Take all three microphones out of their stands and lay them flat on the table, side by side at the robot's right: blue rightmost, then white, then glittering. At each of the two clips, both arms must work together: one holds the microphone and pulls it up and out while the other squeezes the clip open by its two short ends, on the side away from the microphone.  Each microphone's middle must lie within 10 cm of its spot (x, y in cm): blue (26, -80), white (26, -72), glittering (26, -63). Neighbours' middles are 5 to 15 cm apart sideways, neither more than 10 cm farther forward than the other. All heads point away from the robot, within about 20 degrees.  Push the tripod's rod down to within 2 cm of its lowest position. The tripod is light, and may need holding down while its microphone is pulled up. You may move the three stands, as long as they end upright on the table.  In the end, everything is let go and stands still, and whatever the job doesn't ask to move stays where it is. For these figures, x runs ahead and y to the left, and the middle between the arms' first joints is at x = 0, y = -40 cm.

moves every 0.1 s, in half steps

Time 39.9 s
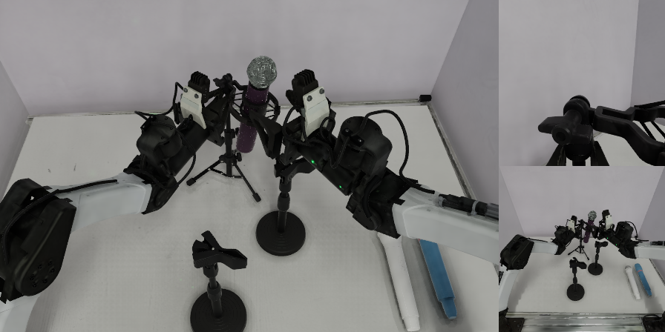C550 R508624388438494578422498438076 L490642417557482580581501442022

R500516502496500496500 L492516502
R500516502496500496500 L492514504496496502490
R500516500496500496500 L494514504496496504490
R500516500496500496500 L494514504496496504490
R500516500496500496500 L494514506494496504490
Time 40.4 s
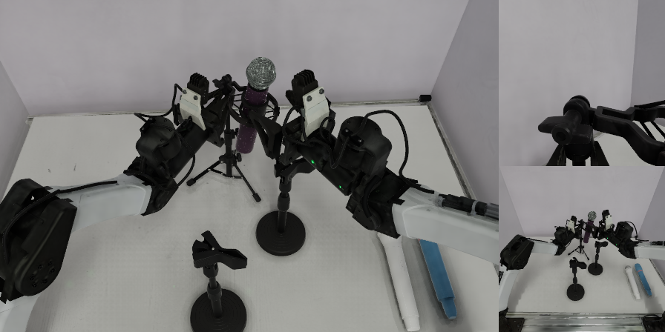C550 R508624388438494578422498438076 L489642417557481580581501442022

R500516500496500496500 L494514506494496504490
R500516500496500496500 L494514506494496504490
R500516500496500496500 L494514506494496504490
R500516500496500496500 L494514506494496504490
R500514500 L494514504494496504490
R500512500 L494514506494496504490
R500510500 L494514506494496504490
R500508500 L494514504494496504490
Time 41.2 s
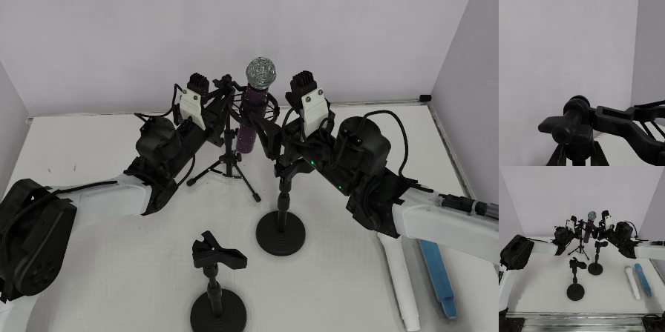C550 R508625389438496578422499438076 L489642417557481580581501442022

R500506500 L494514506496496504490
R500506500 L494514504496496504490
R500506500 L494514504496496504490
R500504500 L494514504494496504490
R497504514 L496514502494496504490
R496502530502502500500 L498514500494496504490
R490500544502504502500 L498514500494496504490
R483484549506504504500 L498514500494498504490
R483464549508504508500 L498514502494498504490
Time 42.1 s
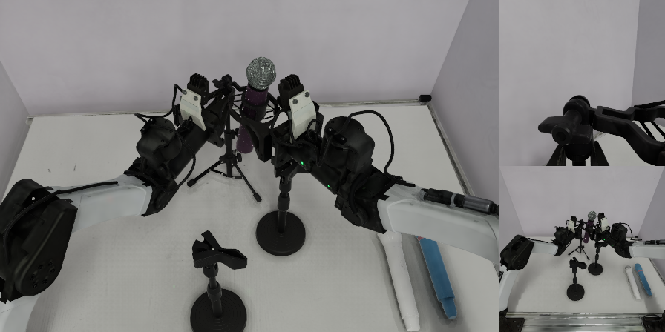C550 R504631393438500578422499438076 L489642417557481580582501442022

R488454547510504509500 L498514502494498504490
R492454544510504509500 L498514502494498504490
R494462542508506508500 L498514502494498504490
R500470532506504506460 L498514502496498504490
R507472524506504504460 L498514502494498504490
